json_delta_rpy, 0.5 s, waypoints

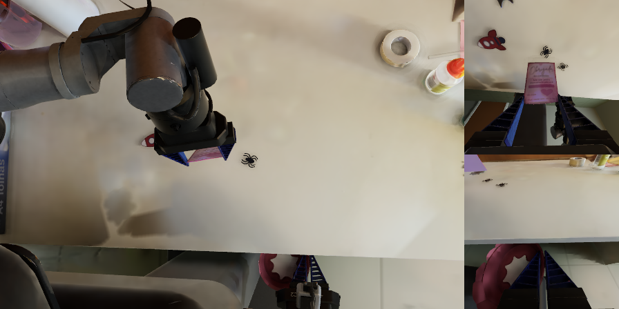R 26 -242 -48, 85 1 -53, 1 -100 0, 11. L 223 -52 114, -35 -4 -94, 16 -99 -1, 70. Camera 176 -210 842, 7 15 -99, 1 -99 -15

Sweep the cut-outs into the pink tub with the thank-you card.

{"right": {"position": {"x": -0.2, "y": 0.2, "z": 0.1}, "rotation": {"roll": 0.0, "pitch": -0.1, "yaw": 0.0}, "grip": 0.00}, "left": {"position": {"x": 56.9, "y": 17.3, "z": -19.6}, "rotation": {"roll": -1.1, "pitch": 3.8, "yaw": 12.3}, "grip": 0.29}}
